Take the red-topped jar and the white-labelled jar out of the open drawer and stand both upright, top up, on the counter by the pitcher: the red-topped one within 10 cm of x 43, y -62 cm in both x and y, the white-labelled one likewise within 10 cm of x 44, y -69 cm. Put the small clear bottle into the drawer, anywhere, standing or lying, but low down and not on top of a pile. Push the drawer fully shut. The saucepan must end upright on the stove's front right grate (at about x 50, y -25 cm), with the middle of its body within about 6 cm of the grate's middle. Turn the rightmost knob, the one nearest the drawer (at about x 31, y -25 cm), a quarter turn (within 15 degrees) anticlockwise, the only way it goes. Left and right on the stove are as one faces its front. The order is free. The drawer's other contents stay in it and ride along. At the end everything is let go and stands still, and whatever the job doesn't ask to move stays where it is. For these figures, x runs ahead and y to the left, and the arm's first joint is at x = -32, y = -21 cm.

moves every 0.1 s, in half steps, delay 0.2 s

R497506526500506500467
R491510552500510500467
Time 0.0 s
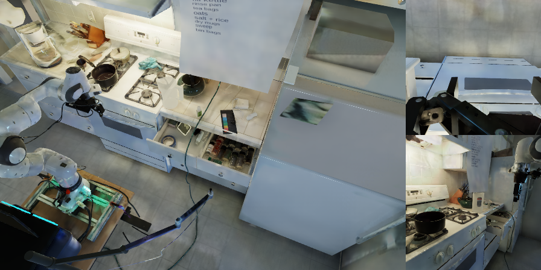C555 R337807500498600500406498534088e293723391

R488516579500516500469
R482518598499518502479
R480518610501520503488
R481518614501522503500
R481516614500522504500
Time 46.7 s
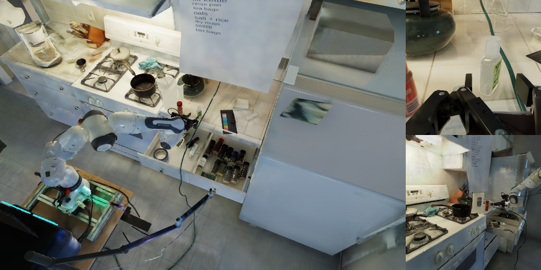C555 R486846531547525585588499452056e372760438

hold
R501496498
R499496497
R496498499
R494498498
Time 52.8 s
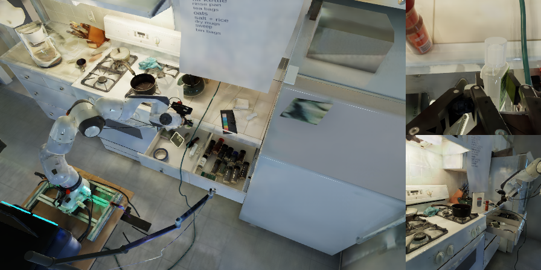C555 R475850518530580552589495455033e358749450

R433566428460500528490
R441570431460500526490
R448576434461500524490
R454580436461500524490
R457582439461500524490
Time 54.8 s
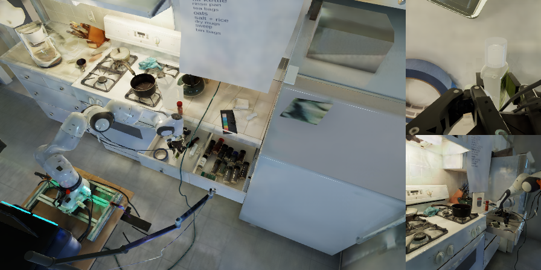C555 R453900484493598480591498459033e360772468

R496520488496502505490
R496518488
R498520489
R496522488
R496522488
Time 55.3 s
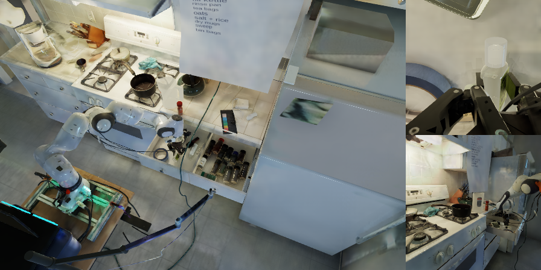C555 R453903484492597478591498459033e361775468

R495518490
R495518490
R495518490
R496518488
R496518488
R495518490
R495518490
R493518489
R493518489500502504520
R493518489500502504520
R493518489500502504520
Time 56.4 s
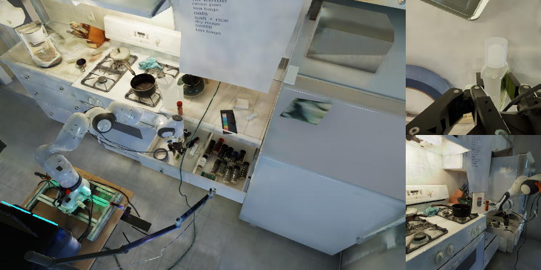C555 R453904484492597478591498459033e361776468

R495514492500502504513
R496506499500500504505
R499498504
R498494506
R497492503
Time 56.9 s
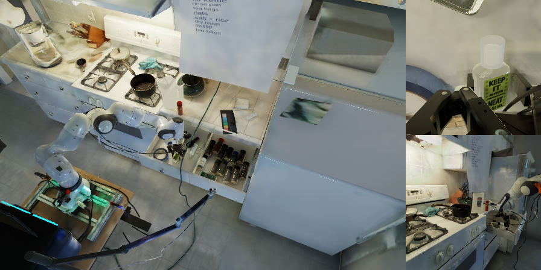C555 R453907482491597477591499459052e362777468

R496494500
R496496499
R496496499
R497498497
R496466499
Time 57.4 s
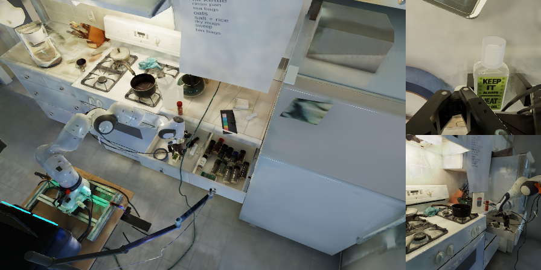C555 R453907482490597477591500459052e362777468

R498434499
R498392499
R497362497
R494346493
R486344491
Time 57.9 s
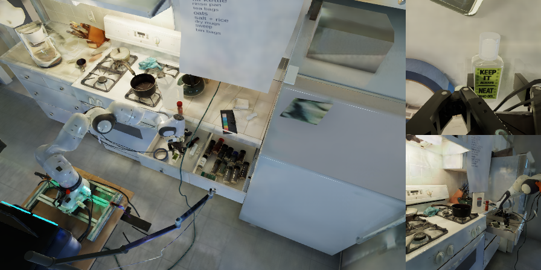C555 R454899483490597477591500459052e361773467

R482350491
R479356492
R485360490501500498500
R491364490
R510388485508500496500
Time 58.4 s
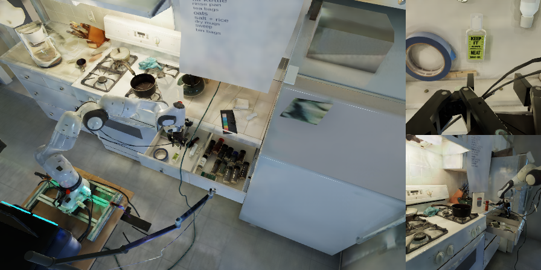C555 R456871483490597478591500459052e357760462

R528410483515500495500
R552444481520498492500
R570468479524496492500
R583490484529496492500
R592502489532496489500
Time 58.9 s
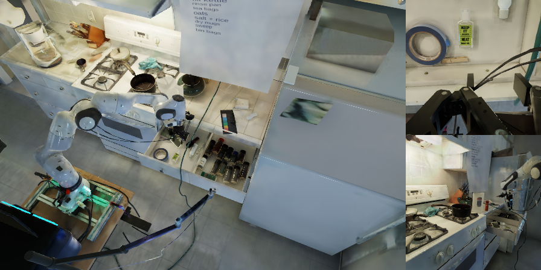C555 R461851479494598483591499458052e355752457

R599510497533494487500
R603514498532494484500
R604524503531494486500
R604530503531496486500
R588554510526496486500
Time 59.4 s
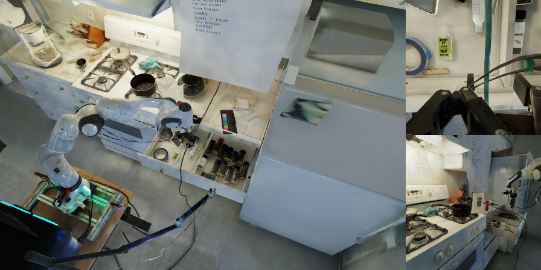C555 R478849473500600501592500460052e362755450

R574576513521496489500
R550596521514496490500
R533606527509498493500
R521610529507498494510
R515606527504498495510
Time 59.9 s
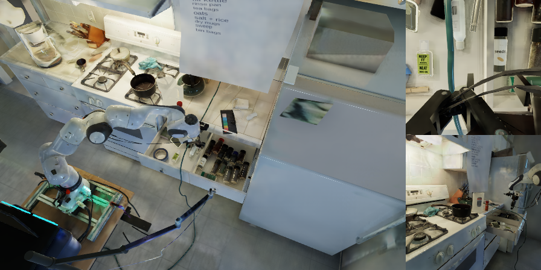C555 R488859472504599512592501461052e370763446

R515576523504498495508
R516568519505498493500
R517560517505498493500
R516560515507500494500
R514550514504500495500
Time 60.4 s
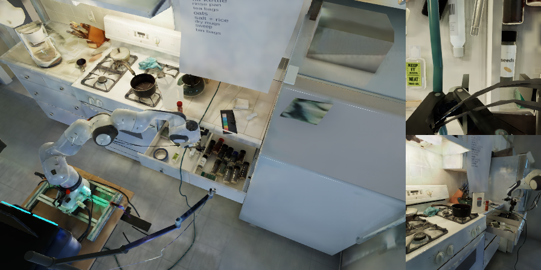C555 R488873474504599512592501462063e372770448

R515548512504500495500
R515544512504498495500
R513544511504500495500
R513542511504500495500
R514542509504500495500
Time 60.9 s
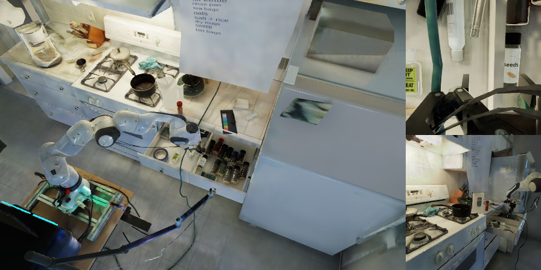C555 R488879475504599512592501462063e374773448

R514540509504500495500
R514540509505500493500
R514536509505500493500
R511530511504498495500
R509526510504498495500
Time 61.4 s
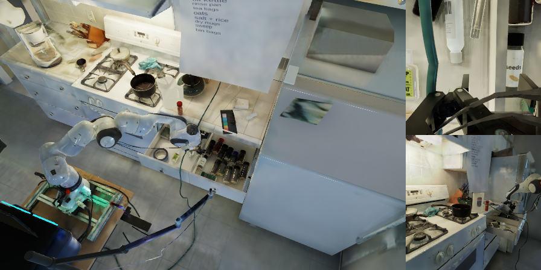C555 R488883475504599512592501461063e375775448

R511520511504498495500
R511516511504500495500
R511514511504500495500
R511514511504500495500
R509512510
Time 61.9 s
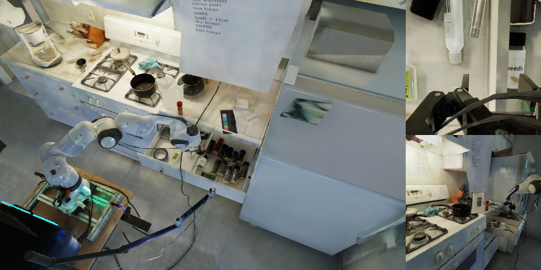C555 R488885475504599512592501461063e375777448

R506510507
R503506503
hold
hold
R500496500
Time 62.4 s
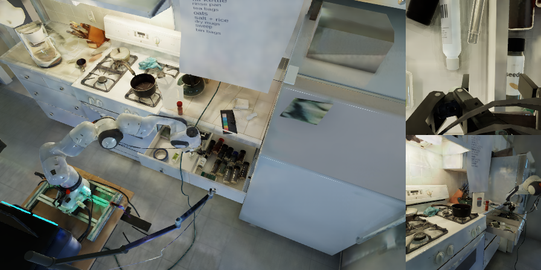C555 R490887476506599514592500462063e375778449

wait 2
R496498499
R497500497
R497500497
R497500497
R497500497
R496500499
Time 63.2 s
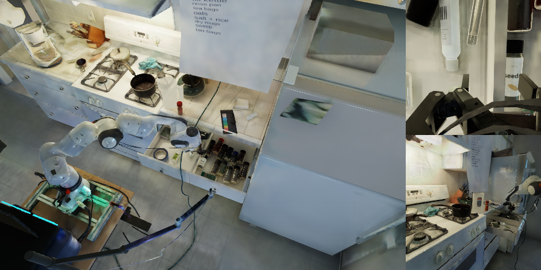C555 R490887476507599514592499462063e375778449

R496502499
R496502499
R496502499
R496500499
R496500500
R496498500
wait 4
R492518504502504501500
R485538507502510501500
R484554509500510500500
R488564510499510497500
R498562510500506496500
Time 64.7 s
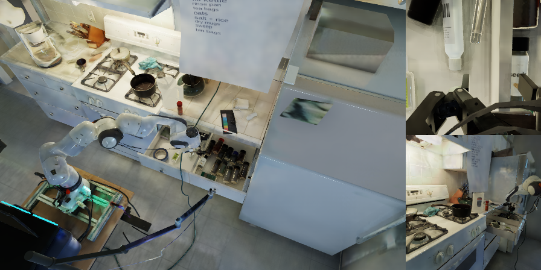C555 R488889476505599514592501460063e375779449

R500500500500500500500
hold
hold
hold
R504500500500502500500
